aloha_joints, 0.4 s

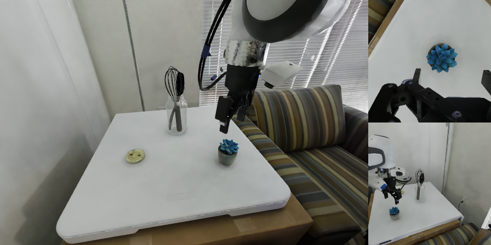R joints 16 27 -9 -121 12 148 -6, 577 63 142, 1 2 -100, -6 100 2, 88. Camera 390 405 373, 66 -56 -50, -66 -75 -3
[0.273, 0.475, -0.164, -2.116, 0.201, 2.587, -0.110, 1.00]

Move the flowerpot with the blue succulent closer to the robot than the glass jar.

[0.298, 0.443, -0.185, -2.156, 0.168, 2.582, -0.070, 1.00]
